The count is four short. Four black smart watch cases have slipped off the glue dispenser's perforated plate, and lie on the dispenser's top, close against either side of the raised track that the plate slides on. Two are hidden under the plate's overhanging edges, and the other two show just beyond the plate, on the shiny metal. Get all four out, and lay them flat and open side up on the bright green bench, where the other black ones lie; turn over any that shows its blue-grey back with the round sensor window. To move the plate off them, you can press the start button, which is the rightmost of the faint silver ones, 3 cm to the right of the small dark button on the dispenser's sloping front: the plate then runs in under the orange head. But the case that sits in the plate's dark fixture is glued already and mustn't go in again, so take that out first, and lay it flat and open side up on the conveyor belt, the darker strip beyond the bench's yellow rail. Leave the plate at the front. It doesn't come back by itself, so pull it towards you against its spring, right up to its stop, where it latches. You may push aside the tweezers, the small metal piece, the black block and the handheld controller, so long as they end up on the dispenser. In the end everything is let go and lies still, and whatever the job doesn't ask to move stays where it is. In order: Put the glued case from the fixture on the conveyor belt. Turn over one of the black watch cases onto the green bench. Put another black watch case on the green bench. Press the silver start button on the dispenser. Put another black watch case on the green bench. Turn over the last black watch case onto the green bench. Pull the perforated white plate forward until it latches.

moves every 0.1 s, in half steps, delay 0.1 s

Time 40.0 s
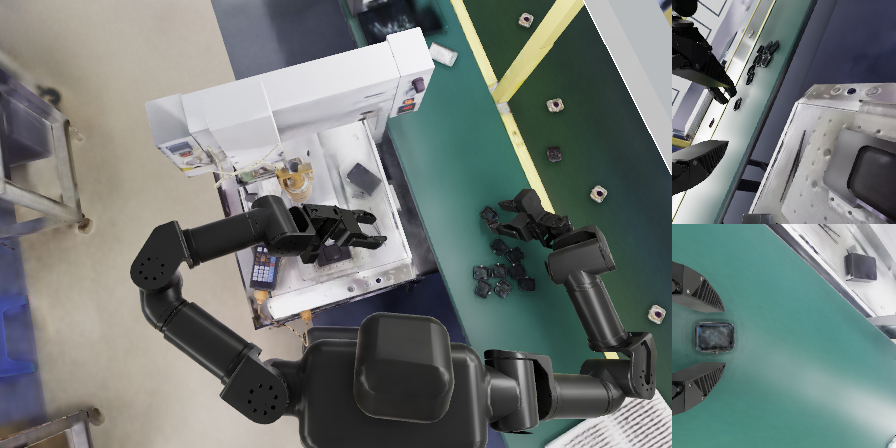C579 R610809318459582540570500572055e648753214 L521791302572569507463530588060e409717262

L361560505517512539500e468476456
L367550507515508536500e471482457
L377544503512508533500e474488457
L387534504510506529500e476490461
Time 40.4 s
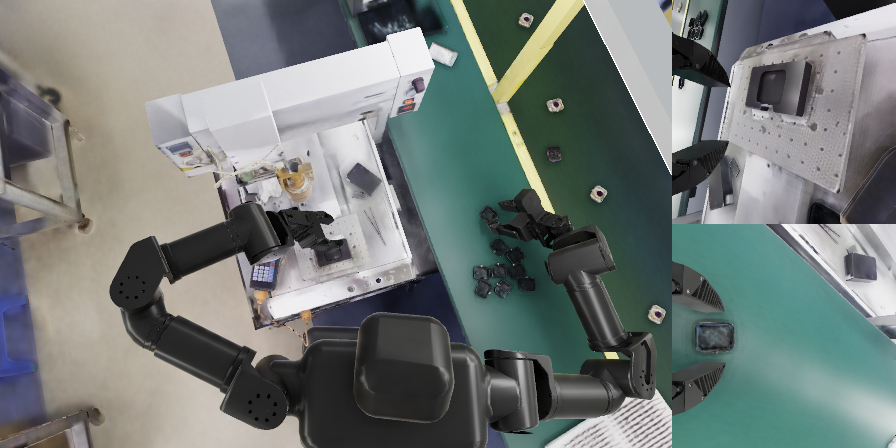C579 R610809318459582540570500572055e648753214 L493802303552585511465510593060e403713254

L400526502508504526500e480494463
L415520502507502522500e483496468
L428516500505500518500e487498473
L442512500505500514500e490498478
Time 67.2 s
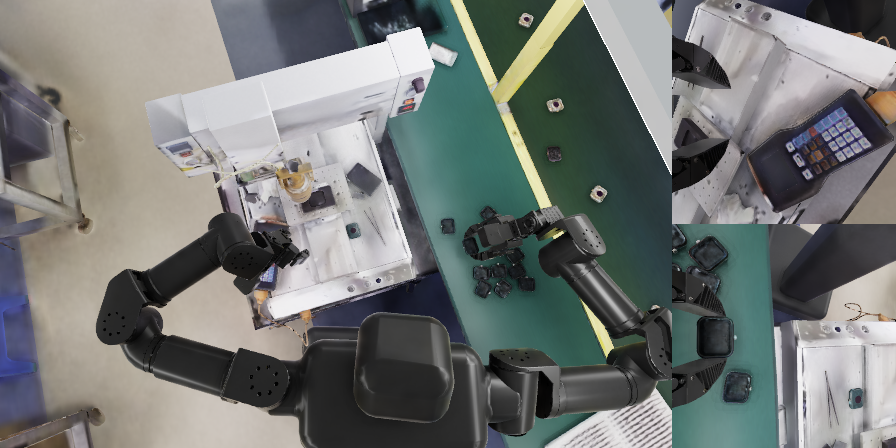C579 R590801293459590488473501596046e653735223 L471799294523594524428500570056e397726242

hold
hold
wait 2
R497512499
R494524499
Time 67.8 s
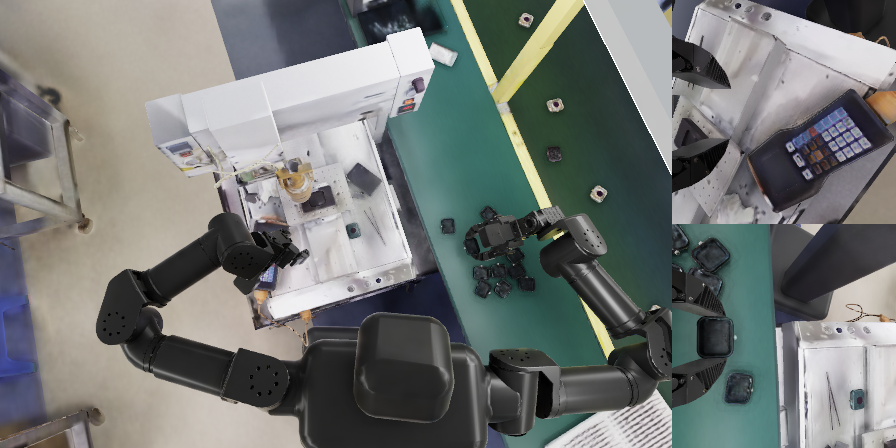C579 R591802293459590488473501596046e653735223 L471799294523594524428500570056e397726242

R492530498
R491530497
R493522497
R493522497
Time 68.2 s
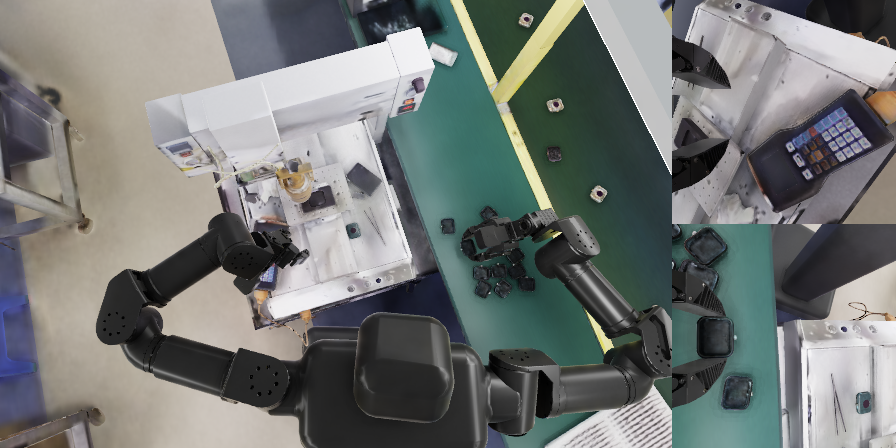C579 R589807292459590488473501596046e653738223 L471799294523594524428500570056e397726242

R494524499
R492526496
R493522497
R493520497
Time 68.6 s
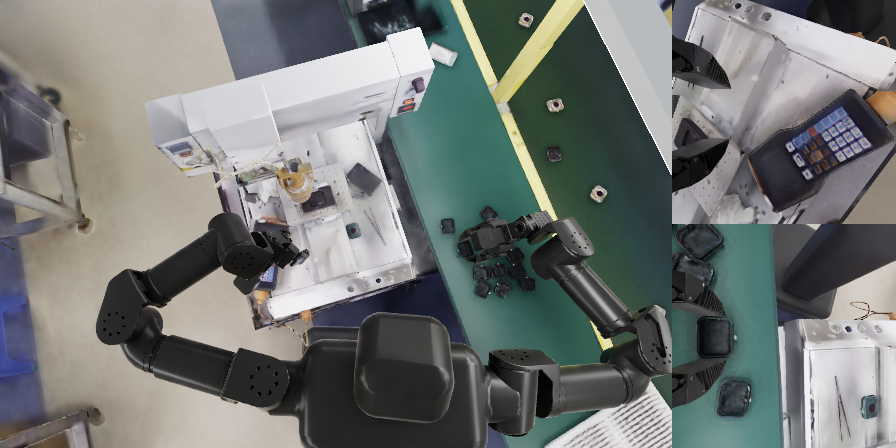C579 R589812292459590488473501596046e652740223 L471799294523594524428500570056e397726242

R494518499
R494516499
R494514499
R496508501500500500514
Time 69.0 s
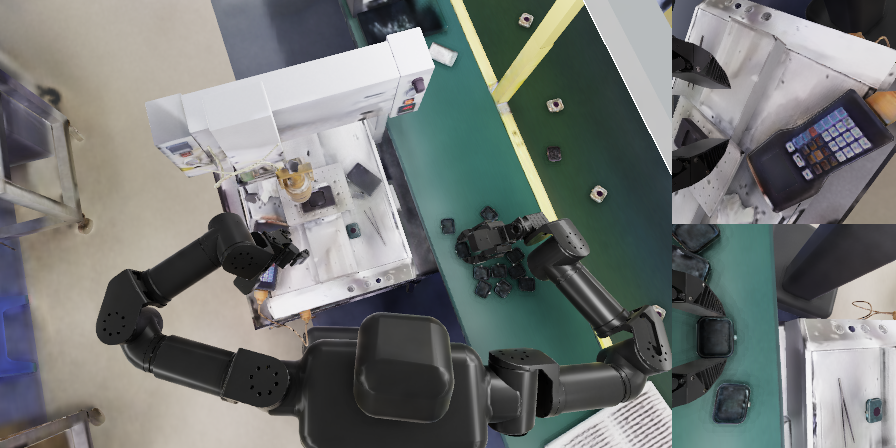C579 R588815292459590488473501596046e652742223 L471799294523594524428500570056e397726242

R497504499500500500511
R497502499500500500509
hold
hold
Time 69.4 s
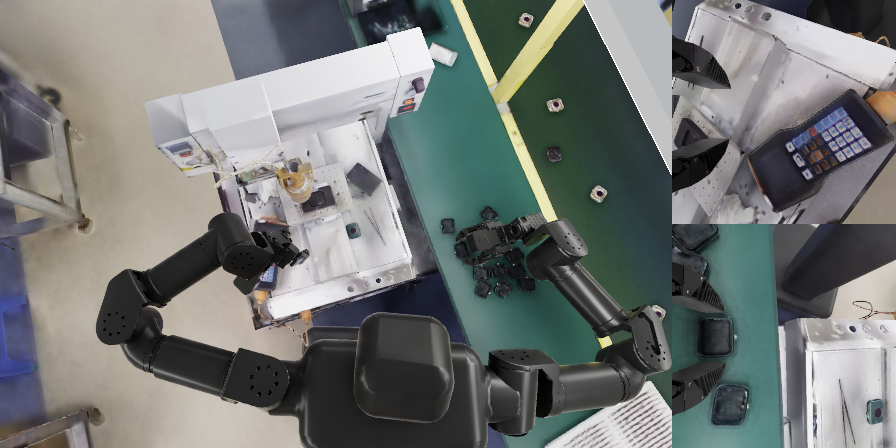C579 R588815292459590488473501596055e651742223 L471799294523594524428500570056e397726242

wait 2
R503488501
R506476501
R507480503
R505480504
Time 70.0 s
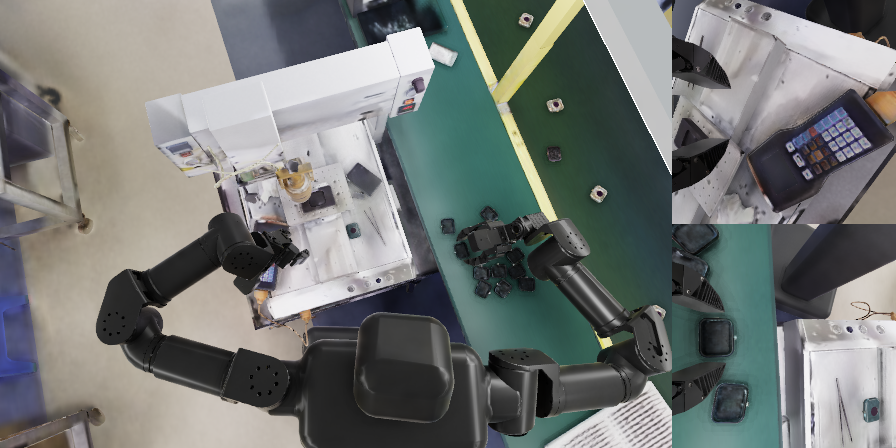C579 R588813292459590488473501596055e652741223 L471799294523594524428500570056e397726242

R508474502
R508480504
R504492502
hold
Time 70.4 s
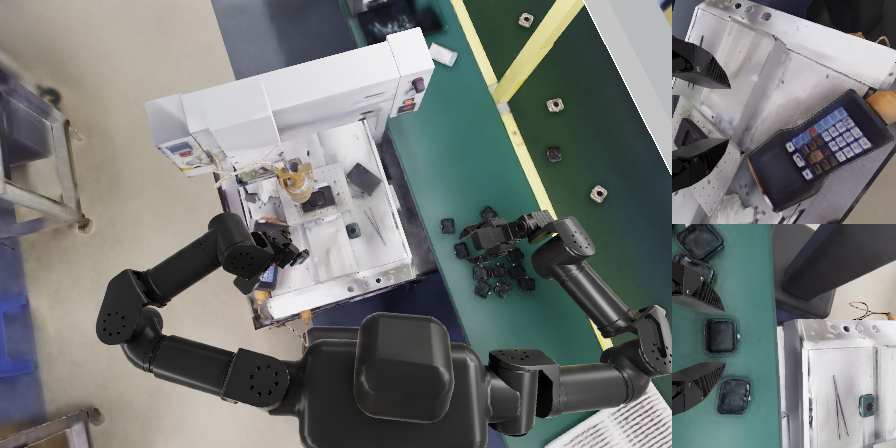C579 R589810292459590488473501596055e652739223 L471799294523594524428500570056e397726243

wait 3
L507502503497502499500e504502509
L523506506496506498500e512504525
L545512513493510497500e524508549
L563520518491516497500e538508571
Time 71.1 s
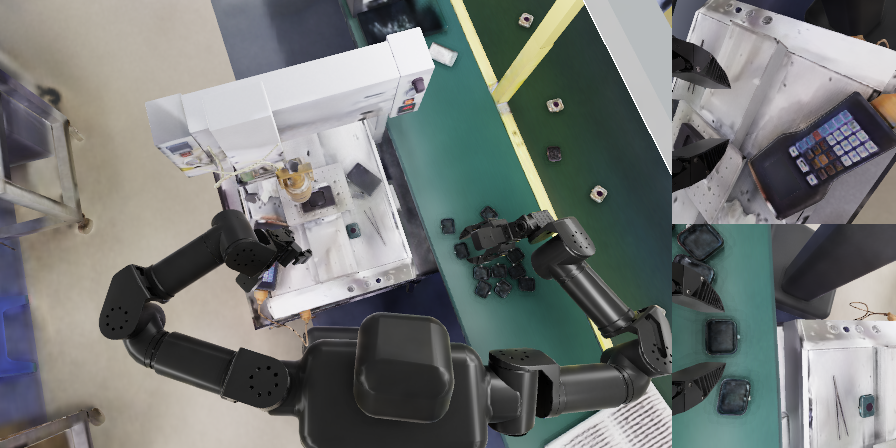C579 R589810292459590488473501596055e652739223 L476800295525594521431503572056e401726249

L578524520488522496500e553506585
L584528521488524501500e568500594
L586530519487526506500e584492600
L580532518488528511500e599482597
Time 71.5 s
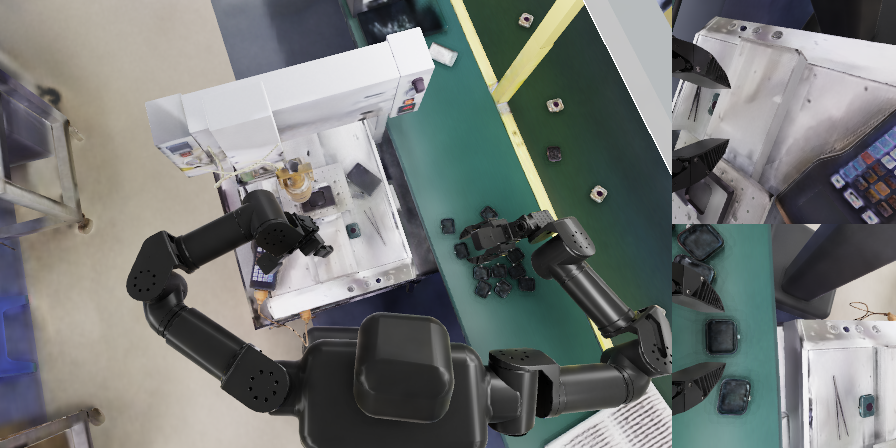C579 R589810292459590488473501596055e652739223 L493806298528596506445511583056e414726266

L572532521491528516500e608474589
L559530523495526521500e615466577
L546524525500524524500e615462563
L533518528502520525500e610460549
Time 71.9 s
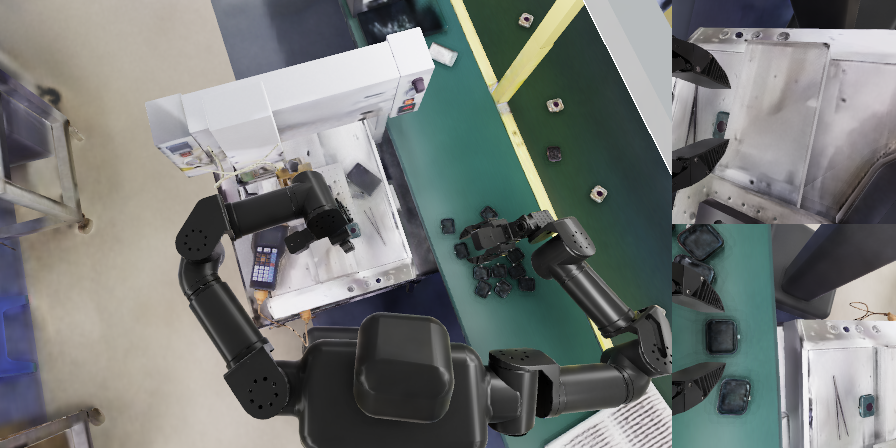C579 R589810292459590488473501596055e652739223 L507812302516599497461509592056e435721282

L523514530504516524500e600462534
L514508532505514521500e587468521
L509504528504510517500e567476513
L503500519505506511500e541484506
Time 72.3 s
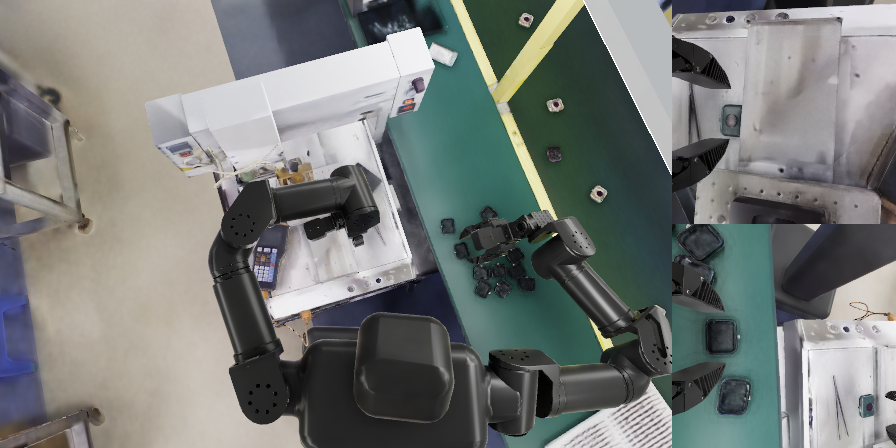C579 R589810292459590488473501596055e652739223 L511815307502600498470502595056e452715287

L500500510503502505500e516494502
L498498504
hold
hold
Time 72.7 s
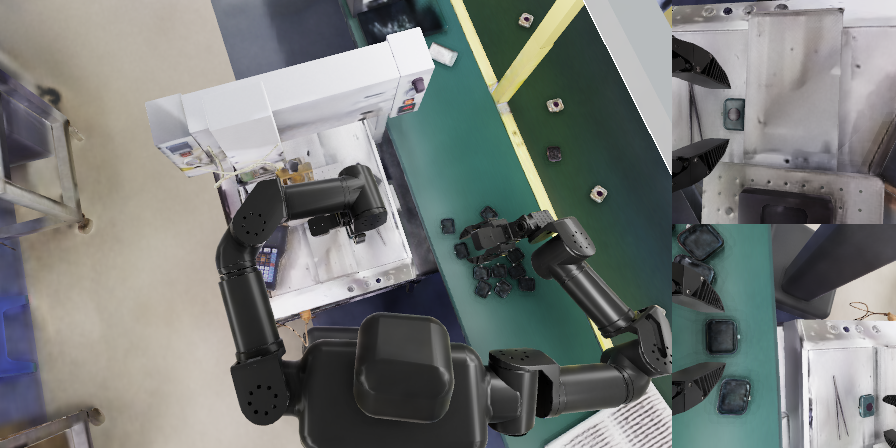C579 R589810292459590488473501596055e652739223 L511815308500600500471500596056e455714288

hold
L501512502
L500524500
L501532497500502500500
L500532500500504500500
L501532497
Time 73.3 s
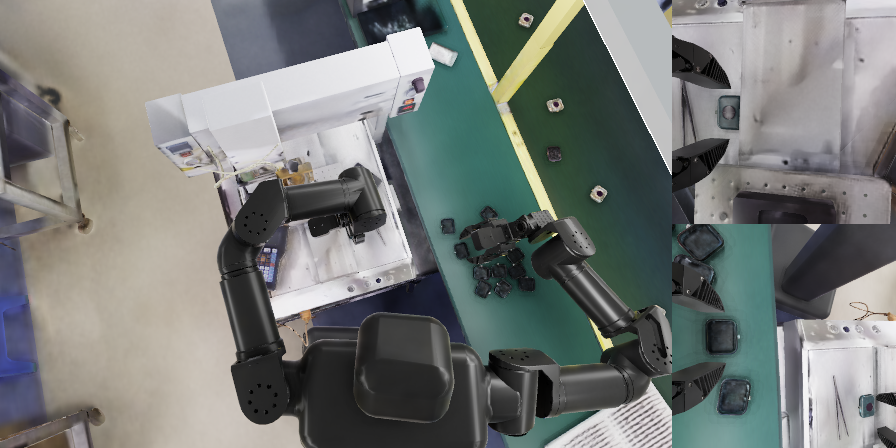C579 R589810292459590488473501596055e652739223 L511820309500600500472500596056e456716288

L501528497e510506500
L502528499e510506500
L500526500
L500524500
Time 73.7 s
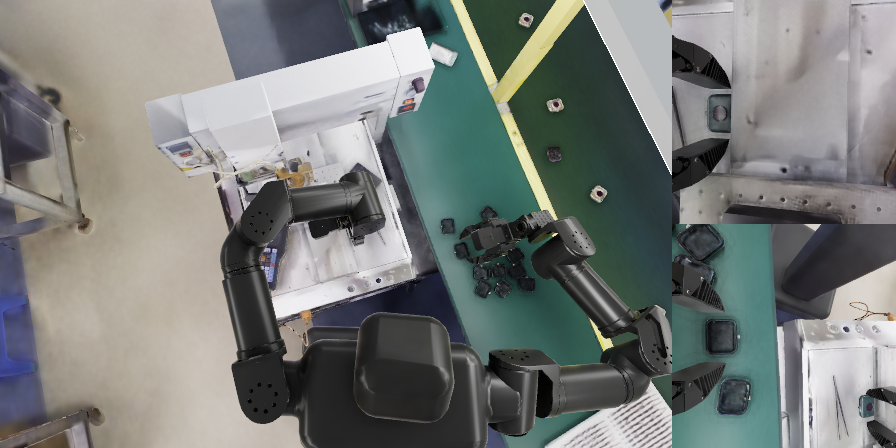C579 R589810292459590488473501596055e652739223 L511825309500600500472500596056e457718288

L501514497498502501460
L502506499498502501460
L500500500500500500460
L500500500500500500460
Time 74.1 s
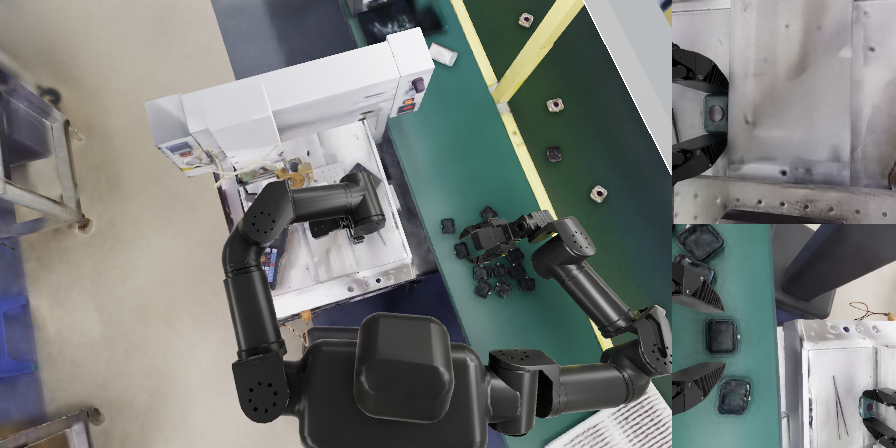C579 R589810292459590488473501596055e652739223 L511826309499600499472500596045e458719289

L500500500500500500460
L500502500500500500460
hold
L500488500
L500476500
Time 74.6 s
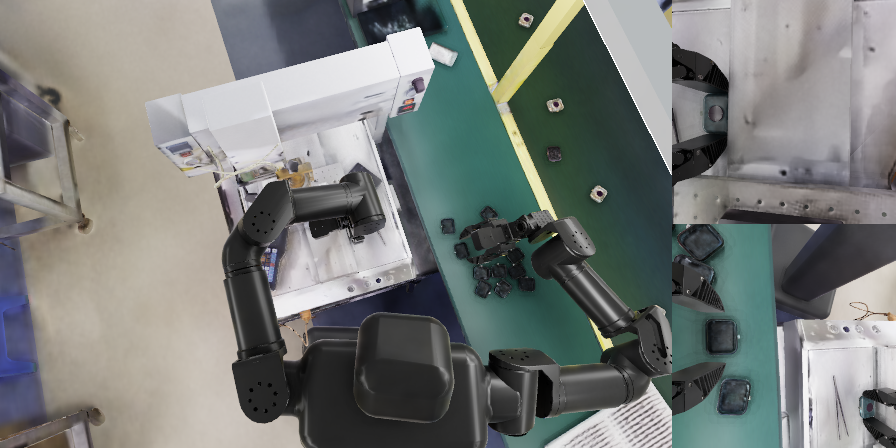C579 R589810292459590488473501596055e652739223 L511825308499600499472501596045e457718289

L503468501
L503470501
L503472501
L501472502
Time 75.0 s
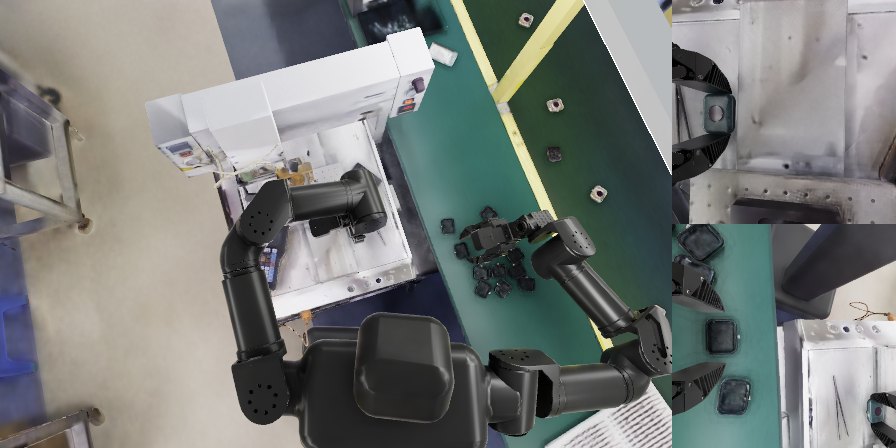C579 R589810292459590488473501596055e652739223 L511819308499600499472501596045e457715288

L501470502
L500470500
L502470499
L502472499
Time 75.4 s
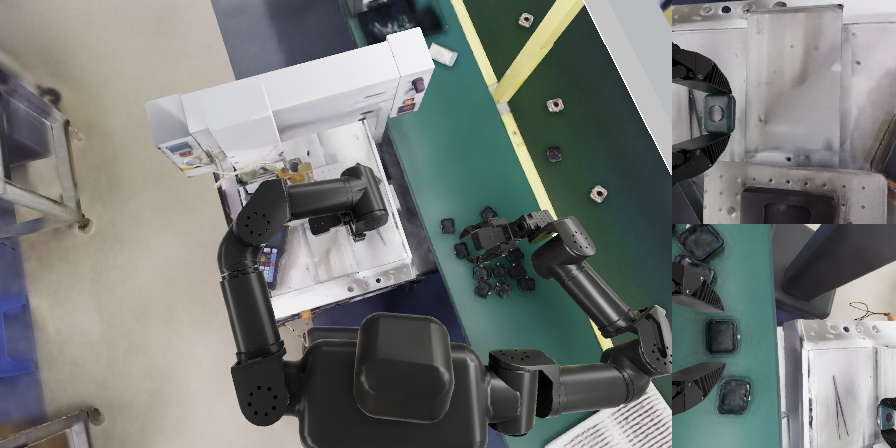C579 R589810292459590488473501596055e652739223 L511814308499600499472501596045e457712288

L501482502e503478498
L501494502e503484498
hold
hold
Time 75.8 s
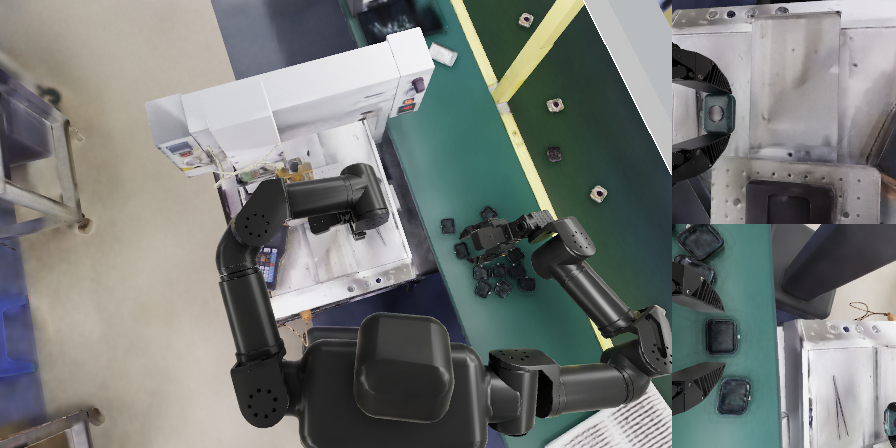C579 R589810292459590488473501596055e652739223 L511812309499600499472500596045e457709288

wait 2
L507502500501502497490e500502500
L528506505503504491490e498510501
L554512516505506482490e497524502
L582514522507506471490e495536503
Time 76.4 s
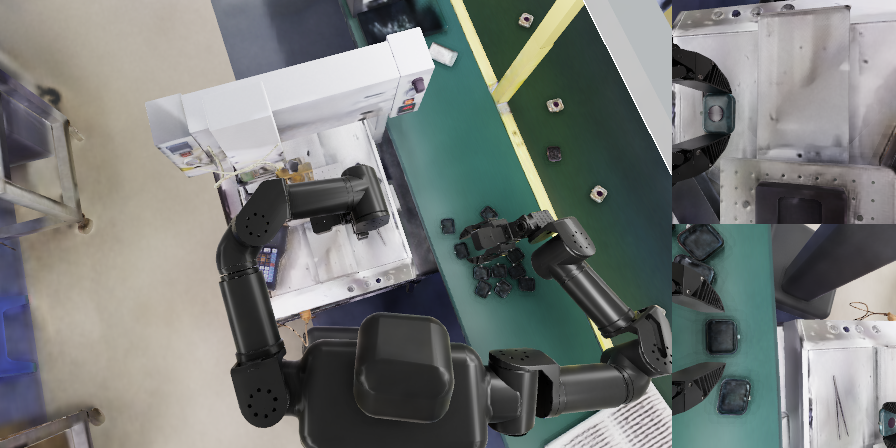C579 R589810292459590488473501596055e652739223 L517813311506600502475500597045e457712288

L606510525509508463490e489544502
L623502528510510457490e489554502
L636490529512512451490e489562498
L639472531515512447490e485566496
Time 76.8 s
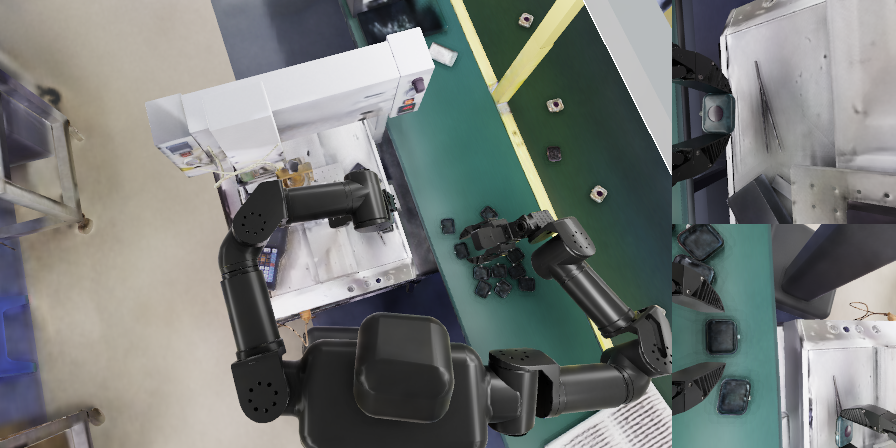C579 R589810292459590488473501596055e652739223 L543812318537593509483497598045e455721288

L636454529515514444490e484570491
L629436526517514443490e485572488
L609424525520514443490e484574484
L591414523522514447490e482574481
